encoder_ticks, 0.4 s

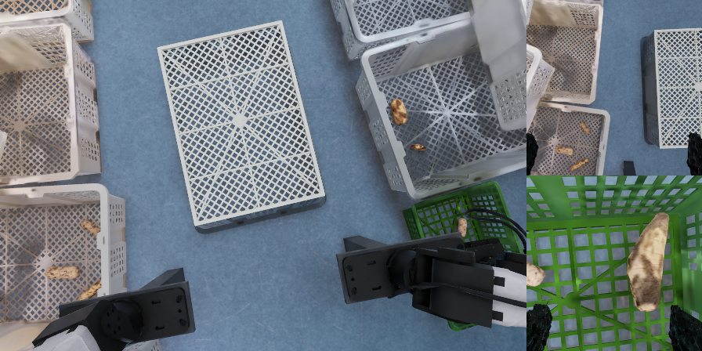R joints -107 149 29 53 0 -19, -81 -491 100, -12 -38 -92, -99 -1 14, 74. L joints 13 76 99 -85 5 11, 267 280 615, 46 2 -89, 1 -100 -2, 94. Camera 143 -17 862, 9 -2 -100, -17 -98 1
835,3738,2376,2654,2046,1837,74,2197,2912,3169,1080,2105,2175,94

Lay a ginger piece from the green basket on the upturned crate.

798,3795,2392,2712,2050,1836,74,2197,2912,3169,1080,2105,2175,94
